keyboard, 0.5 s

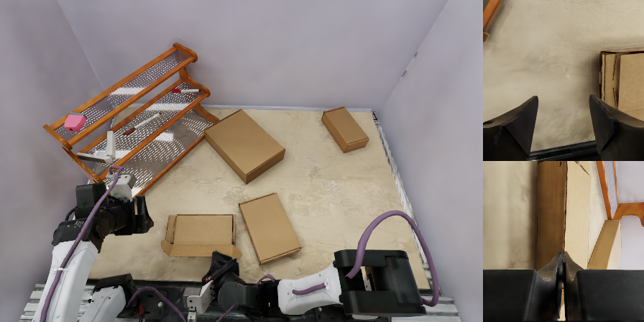R -72 781 209, -70 39 60, -4 -86 51, 1. L -292 759 301, 20 80 57, 98 -21 -5, 58. Camera 856, 0 83 56, 100 0 0

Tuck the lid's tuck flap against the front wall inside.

R> a1 r27 w12 k4 e1 j1 x1 L> x1
